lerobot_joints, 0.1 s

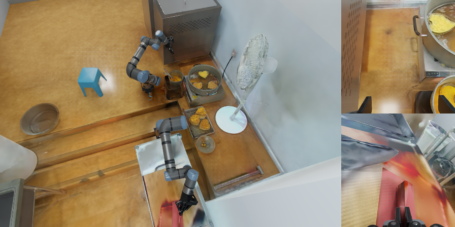R joints -7 -65 73 -150 -114 -15, -74 -1192 90, -49 -66 -56, -86 25 45, 9. L joints -45 -52 -110 -85 70 42, 375 425 97, 50 1 -86, -2 -100 -2, 88. Camera -138 -1152 1495, 15 47 -87, 95 -30 0
{"right_j1.pos": -6.7, "right_j2.pos": -64.9, "right_j3.pos": 72.9, "right_j4.pos": -149.8, "right_j5.pos": -114.0, "right_j6.pos": -15.5, "right_grip.pos": 10, "left_j1.pos": -45.0, "left_j2.pos": -52.5, "left_j3.pos": -109.7, "left_j4.pos": -85.0, "left_j5.pos": 69.9, "left_j6.pos": 41.9, "left_grip.pos": 100}

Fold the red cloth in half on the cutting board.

{"right_j1.pos": -6.1, "right_j2.pos": -64.4, "right_j3.pos": 73.4, "right_j4.pos": -150.7, "right_j5.pos": -114.6, "right_j6.pos": -15.2, "right_grip.pos": 0, "left_j1.pos": -45.0, "left_j2.pos": -52.5, "left_j3.pos": -109.7, "left_j4.pos": -85.0, "left_j5.pos": 69.9, "left_j6.pos": 41.9, "left_grip.pos": 100}
